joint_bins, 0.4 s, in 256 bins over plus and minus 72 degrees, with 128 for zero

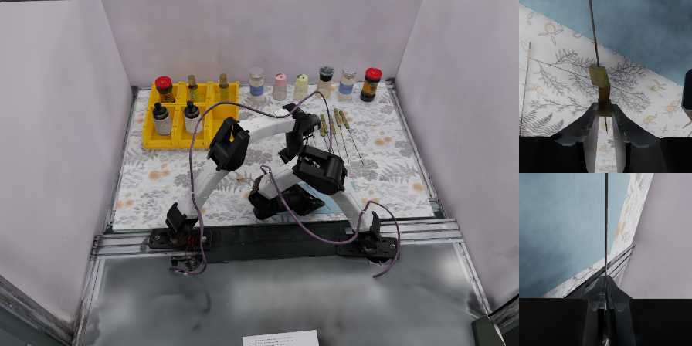R joints 76 125 70 -88 44 61, 138 -155 47, 53 -73 -43, 27 -34 90, 1. L joints -52 134 121 -77 13 94, 276 -57 53, -19 -13 -97, -56 83 0, 13. Camera -593 17 1155, 61 3 -79, 4 -100 0

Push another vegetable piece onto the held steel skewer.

128 128 128 128 128 128 0 127 128 127 129 128 128 70
